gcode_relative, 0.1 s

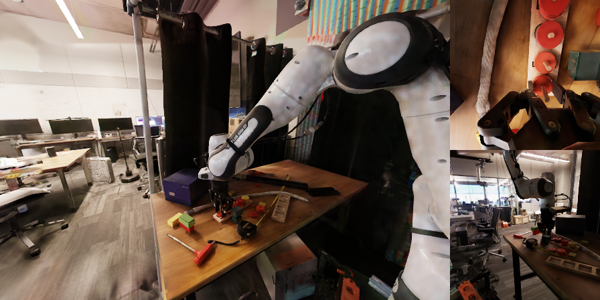R 576 95 31, 1 0 -100, -100 2 -1, 36. Camera 135 471 457, 71 -66 -24, -69 -72 -3

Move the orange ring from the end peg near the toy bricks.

G91 G1 X0.0 Y0.0 Z0.0 A0.0 B0.0 C0.0 S0.0
